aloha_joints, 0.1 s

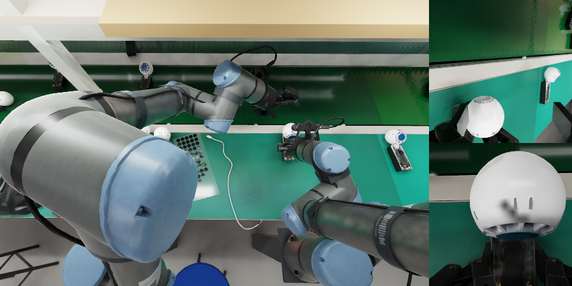R joints -58 -95 -160 10 75 28, 389 -296 30, 48 0 -88, 0 -100 -1, 44. L joints -115 -118 -105 -17 48 -41, 477 -259 160, 5 -77 -64, 5 -64 77, 87. Camera 79 -2 764, 40 1 -92, 1 -100 0
[-2.003, -2.065, -1.836, -0.293, 0.835, -0.724, 1.00, -1.005, -1.655, -2.799, 0.181, 1.312, 0.495, 0.50]

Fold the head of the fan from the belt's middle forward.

[-1.989, -2.043, -1.849, -0.312, 0.829, -0.708, 1.00, -1.005, -1.655, -2.799, 0.181, 1.312, 0.495, 0.05]
